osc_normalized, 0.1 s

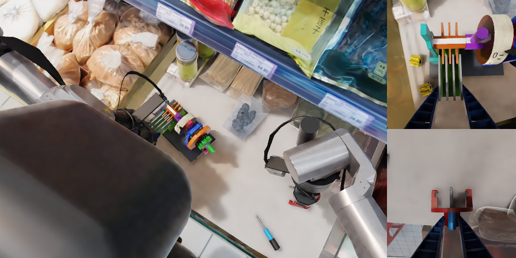R 370 -311 74, 3 -24 -97, 99 15 0, 23. L 283 135 81, 48 -12 -87, -22 -97 1, 36. Camera 112 -112 886, 28 18 -94, 54 -84 0

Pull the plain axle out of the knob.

[0.004, 0.000, 0.000, -0.006, -0.010, -0.005, 1.00, 0.000, 0.000, 0.004, 0.000, 0.000, 0.000, 1.00]
